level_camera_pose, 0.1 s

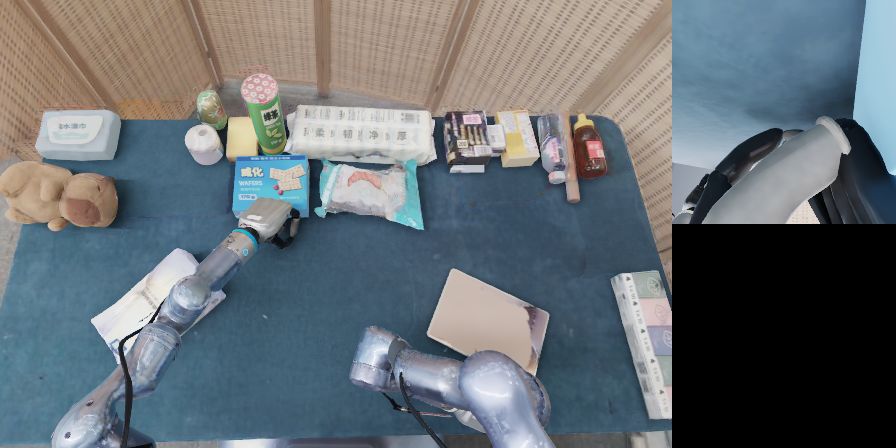R 297 856 16, 32 64 70, 91 1 -42, 91, tips -34 80 129, -50 157 131, -43 84 83, -61 79 76, -72 80 61. L -88 867 298, 61 76 -22, 28 5 96, 0, tips 10 101 105, 33 111 136, 29 76 82, 46 82 73, 59 83 56. Camera 874, 0 93 36, 100 -1 0
R574714254532564570591501458091t500500500i500500500m500500500r500500500l500500500 L478717324561576478528505596000t500500500i500500500m500500500r500500500l500500500

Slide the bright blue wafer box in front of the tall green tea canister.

R574714254532564570591501458097 L478716325561576478528505596000t500500501
